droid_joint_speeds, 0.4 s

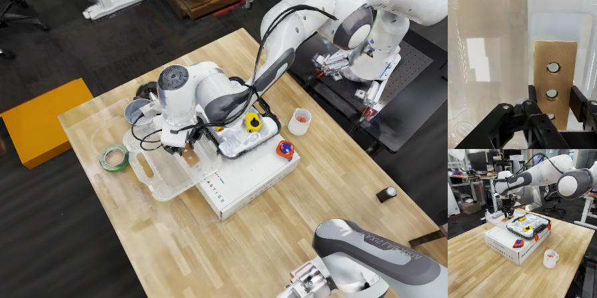R joints -13 68 5 -40 -4 111 -94, 798 -152 150, 4 -1 -100, -99 12 -4, 40. Camera 1001 268 1027, -30 -34 -89, -75 66 0

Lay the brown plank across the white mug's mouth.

[-0.02, -0.68, 0.00, -0.89, 0.03, 0.20, 0.04, 0.68]
